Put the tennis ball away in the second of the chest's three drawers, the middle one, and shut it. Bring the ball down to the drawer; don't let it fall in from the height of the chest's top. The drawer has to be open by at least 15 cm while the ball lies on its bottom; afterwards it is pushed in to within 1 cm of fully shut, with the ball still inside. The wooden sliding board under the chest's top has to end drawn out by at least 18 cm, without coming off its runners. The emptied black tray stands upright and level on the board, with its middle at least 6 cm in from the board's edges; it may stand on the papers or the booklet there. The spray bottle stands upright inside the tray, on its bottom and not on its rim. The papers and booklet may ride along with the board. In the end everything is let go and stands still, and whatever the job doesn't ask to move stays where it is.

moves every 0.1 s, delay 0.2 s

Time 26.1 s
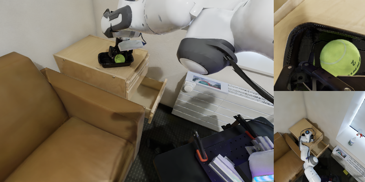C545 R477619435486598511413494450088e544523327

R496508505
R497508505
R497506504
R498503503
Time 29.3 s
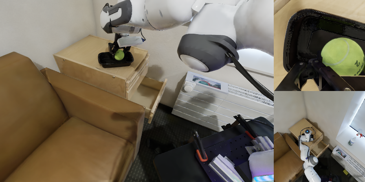C545 R474610438483597515414492449065e543520326

R509492494498500496490
R510504496499500496490
R509506498499500496490
R507503499500500496490
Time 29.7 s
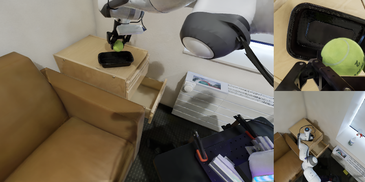C545 R473598437481597513414490449065e542512324

R505500500500500497490
R503499501
R502499501
hold
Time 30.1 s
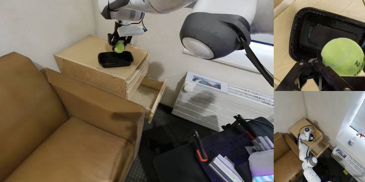C545 R475600436483598513414492449065e542512324

hold
hold
hold
R498499500
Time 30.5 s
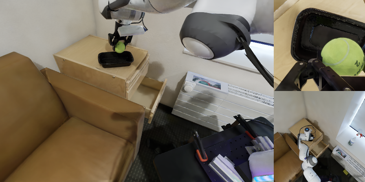C545 R476600436484598513414493449065e542512324

hold
hold
hold
hold
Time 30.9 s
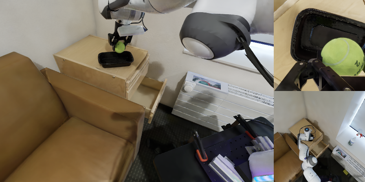C545 R476600436484598513414493450065e542512324

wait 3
R514501495500495499490
R528502489500491498490
R541503483500486498490
R535500483500489499490
R537499478500488500490
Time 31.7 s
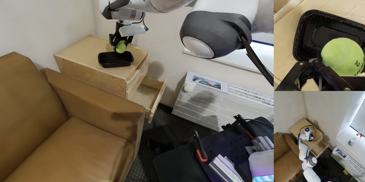C545 R479600436486598512416494446065e542510323

R538499474501486500490
R543500471501484500490
R534501474500488501490
R536501472500488502490
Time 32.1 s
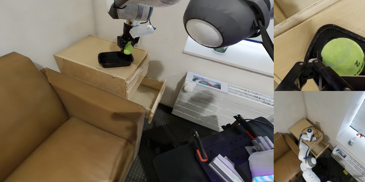C545 R490600434488599511423497436065e541503319

R538501472500487502490
R542502470501485502490
R544505469501484502490
R544508468501484503490e515459489
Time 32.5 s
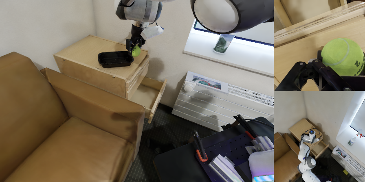C545 R501601429490599509432499427065e541495316

R537509470500486503490e516463492
R535514470500486503490
R535519472501486502490
R528516477501488502490
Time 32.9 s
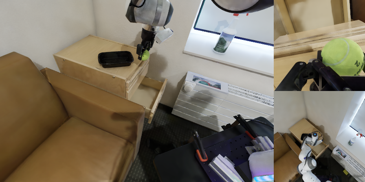C545 R513603425490599507441500419065e543489314

R525523480501490502490
R522528482502491503490
R517525486502493503490
R515532488502494503490
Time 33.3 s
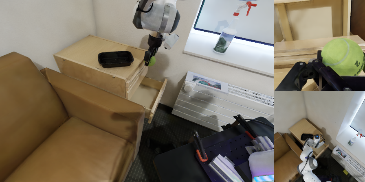C545 R523610419491599505452500412065e545486314

R513537491502495503490
R511538494503496503490
R509544497503497502490
R507548499503498501490
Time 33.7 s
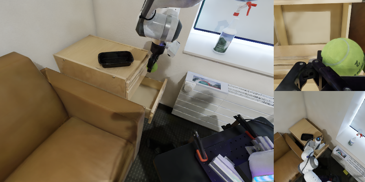C545 R526619415489599503458498409065e546487317

R504552501503499501490
R502554505504499501490e501534520
R501556507504499501490e502538522
R501556508504500502490
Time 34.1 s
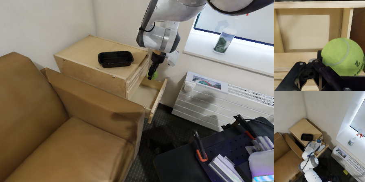C545 R528631413489599502459498409065e545494320

R501542509503500502490
R501542509503500502490
R500543509504500502490
R499549508504500502490
